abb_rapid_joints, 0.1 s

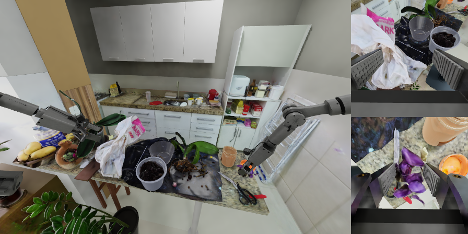R joints 8 31 -20 -108 95 46 17, 451 -347 92, 18 17 -97, 69 -72 0, 48. L joints 41 60 -101 -111 -79 106 3, 507 347 261, 36 -61 -71, -86 -51 -1, 79. Torso joints 316. Base. Camera 51 -2 594, 88 -1 -47, -1 -100 1
T_ROB_R: MoveAbsJ [8.1,30.7,-20.2,-108.5,94.8,46.1,17.4], vmax, fine, tool0;
T_ROB_R: g_MoveTo 47.7;
T_ROB_L: MoveAbsJ [40.7,59.7,-101.4,-110.8,-79.1,105.9,2.9], vmax, fine, tool0;
T_ROB_L: g_MoveTo 79.3;
Set_torso [315.9];
Set_base [0.0,0.0,0.0];

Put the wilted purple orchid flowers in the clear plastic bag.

T_ROB_R: MoveAbsJ [13.1,28.4,-18.4,-109.7,99.2,51.7,15.8], vmax, fine, tool0;
T_ROB_R: g_MoveTo 43.9;
T_ROB_L: g_MoveTo 80.6;
